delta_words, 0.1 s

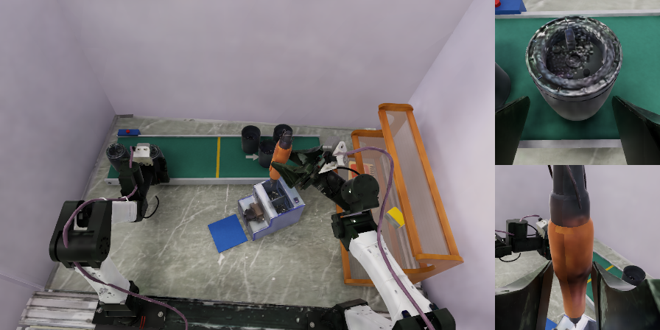R 97 615 423, -79 -25 57, 58 2 81, 38. L -323 908 582, -1 30 95, 100 0 2, 89. Camera 985, 2 84 54, 100 -2 0

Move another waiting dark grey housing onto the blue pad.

R right 0 close 17 L right 5 up 3 away 16 tipaway 1 tipright 1
